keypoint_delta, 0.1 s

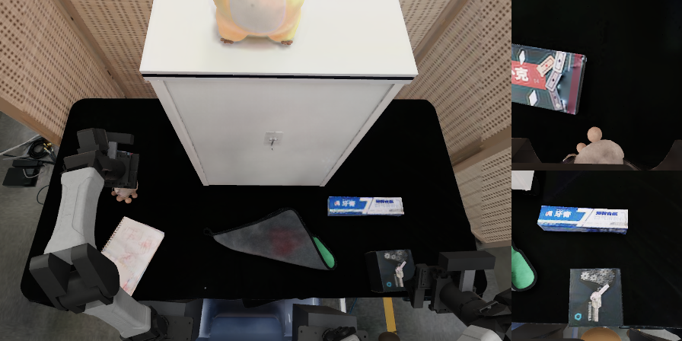R 409 710 -14, -3 83 55, 100 1 4, 74. L -387 815 270, -6 94 33, 100 8 -5, 48. Camera 901, 1 93 37, 100 -1 0

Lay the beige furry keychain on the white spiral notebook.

R500500500505500500496500500 L497487460455494505543501501
